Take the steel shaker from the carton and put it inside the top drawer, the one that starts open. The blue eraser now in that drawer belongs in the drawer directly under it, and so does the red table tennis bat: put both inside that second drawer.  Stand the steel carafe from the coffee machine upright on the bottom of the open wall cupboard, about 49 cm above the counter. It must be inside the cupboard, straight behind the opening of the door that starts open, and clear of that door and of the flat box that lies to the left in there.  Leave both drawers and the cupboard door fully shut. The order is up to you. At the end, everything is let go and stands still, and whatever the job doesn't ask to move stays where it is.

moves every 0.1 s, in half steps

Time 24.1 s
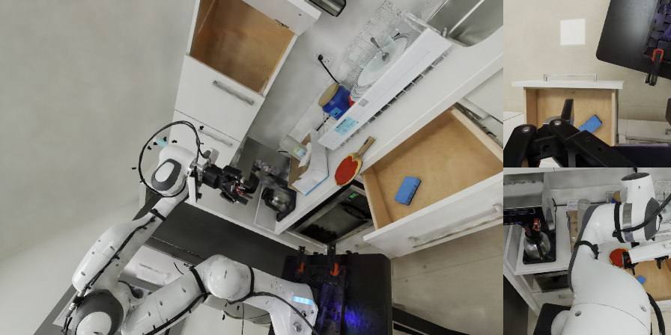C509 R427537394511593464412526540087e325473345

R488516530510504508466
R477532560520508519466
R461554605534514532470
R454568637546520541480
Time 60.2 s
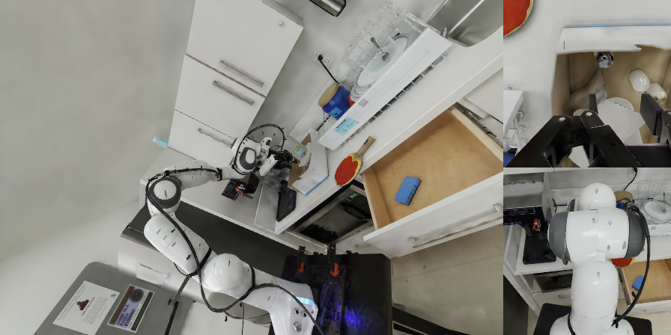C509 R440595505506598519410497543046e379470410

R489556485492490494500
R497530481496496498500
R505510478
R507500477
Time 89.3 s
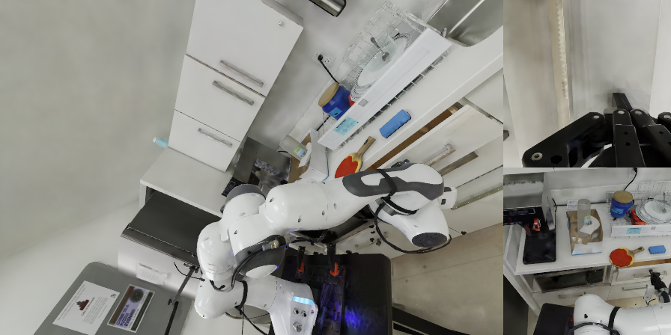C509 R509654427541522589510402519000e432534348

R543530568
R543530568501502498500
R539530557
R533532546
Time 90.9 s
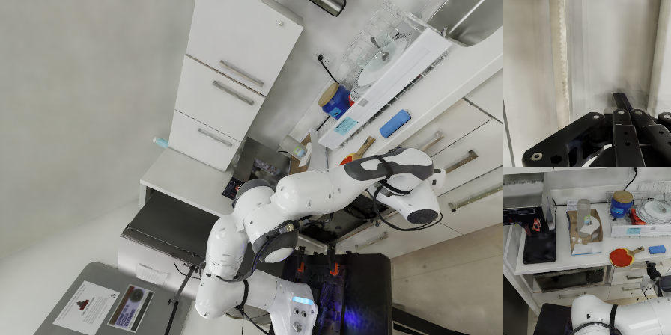C509 R517653443541517590507402516000e435541357

R513532505493504506500
R513532505493504506500
R510530506494502504500
R507524505
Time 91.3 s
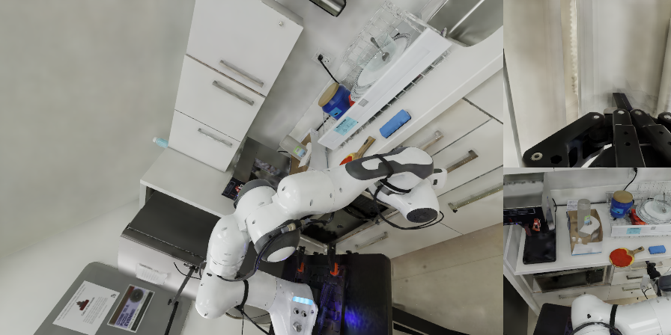C509 R518656443542520589508402518000e435542358

R503516503
R501508503
R500502504
R498498506
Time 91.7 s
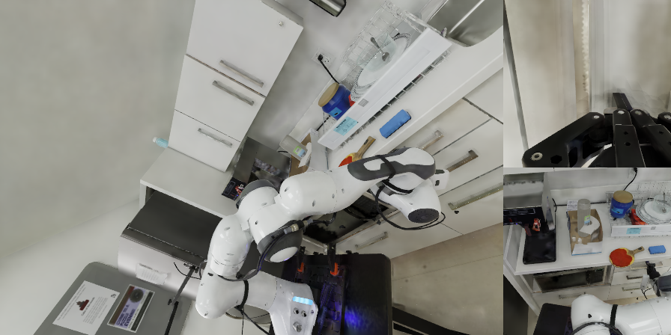C509 R519658443543521588509402519000e435544358

R498496506
R498496506
R498496506
R498496506
R498496506
R498496506
R498496506
R483488473
R468482441
R453480411
R436476384
R428494392491496505500
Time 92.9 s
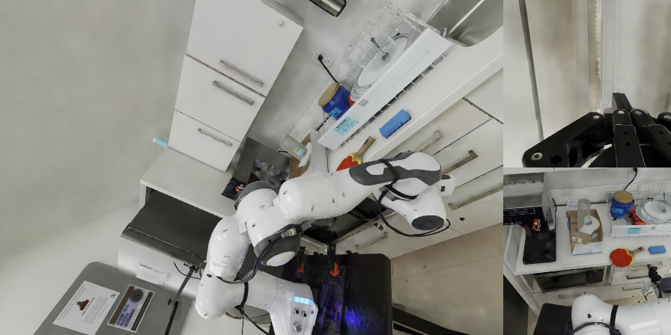C509 R517660435543523587511403521000e435542356

R425514410482496508500
R421566445463494515500
R417614470447492523500
R431630495445492523500
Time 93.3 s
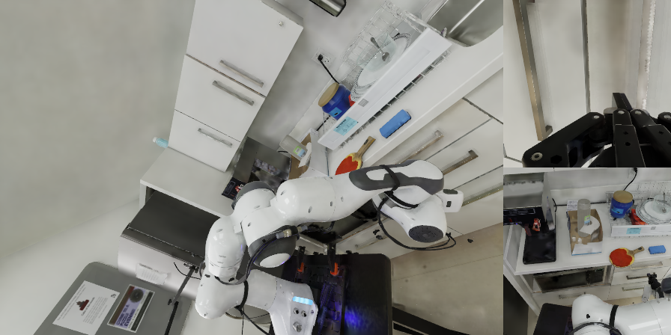C509 R509673427540542581520409536000e435541356

R447632513450492520500
R474626526460494513500
R494628530468498510500
R505616524476500510535
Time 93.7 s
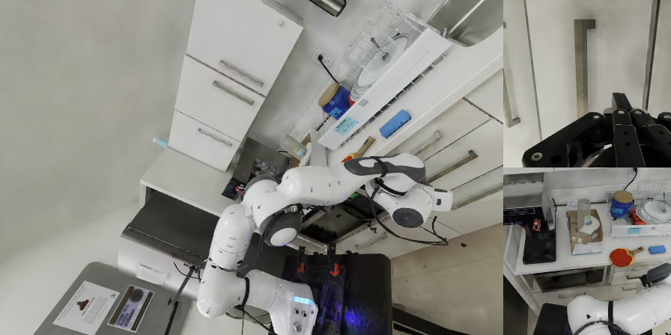C509 R504690435533561572526421555001e437547371

R511606515482502508535
R512572496488504504532
R510544482491502501523
R508522471496502500513
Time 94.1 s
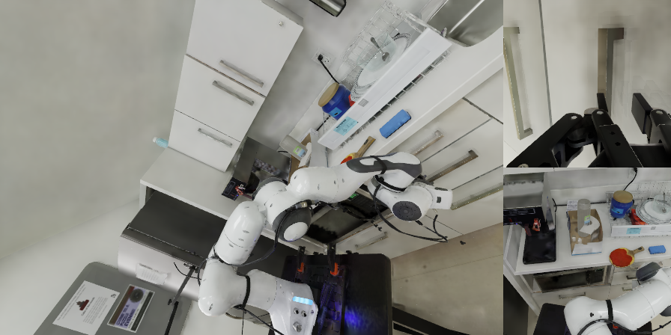C509 R504701440531566568528425560033e436556380

R508508466
R503504467
R499504471
R494502478
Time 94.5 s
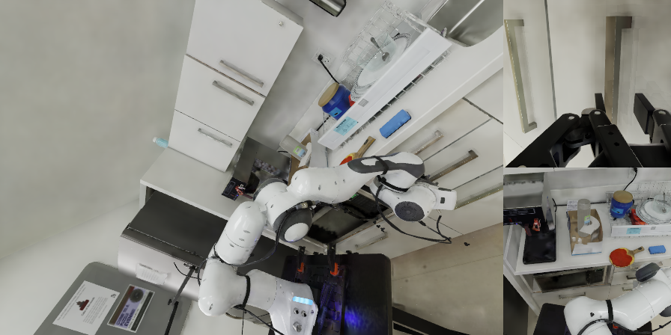C509 R506702437532567567529426561034e436557379

R493500486
R494498493
R492496499
R491496501
